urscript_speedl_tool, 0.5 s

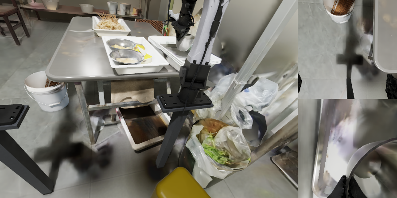R 193 210 791, 5 94 35, 82 -24 53, 5. L -532 29 485, -12 90 43, 96 -1 28, 94. Camera 342, 8 64 76, 99 -13 0

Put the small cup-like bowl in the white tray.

speedl(in_tool([-0.016, -0.118, -0.073, 0.10, 0.02, -0.22]), a=5) # right
rq_move(255) # right
speedl(in_tool([0.000, 0.000, 0.000, 0.00, 0.00, 0.00]), a=5) # left
rq_move(0) # left
